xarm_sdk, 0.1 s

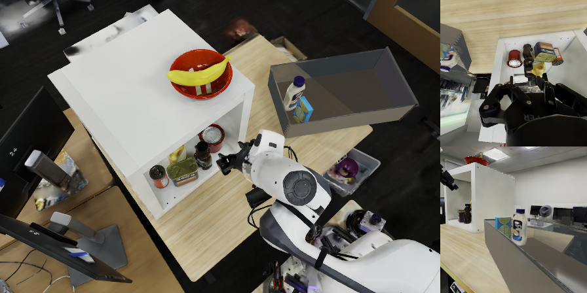R 471 81 268, 68 -11 -73, 13 99 -3, 65. Camera 189 366 1078, 34 -30 -89, -64 -76 1
arm.set_servo_cartesian([470.6, 81.0, 268.3, -177.6, 43.3, 174.3])
arm.set_gripper_position(629)

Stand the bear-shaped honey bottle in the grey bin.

arm.set_servo_cartesian([495.8, 125.9, 255.4, -179.9, 44.1, 176.0])
arm.set_gripper_position(631)
